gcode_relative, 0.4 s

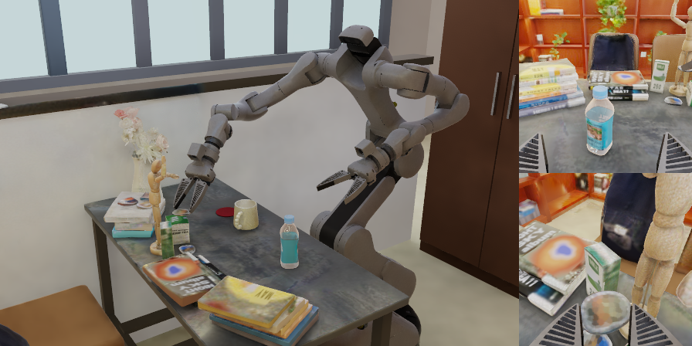R 737 -17 147, 67 40 -63, 52 -85 0, 51. L 340 268 199, 93 1 -37, 2 -100 0, 119. Camera 1450 1490 868, -52 -78 -34, -83 56 0

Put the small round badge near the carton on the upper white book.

T1 G91 G1 X11.3 Y-38.5 Z12.2 A0.0 B0.2 C-6.9 S45.7
T2 G91 G1 X0.0 Y0.0 Z0.0 A0.0 B0.0 C0.0 S119.0
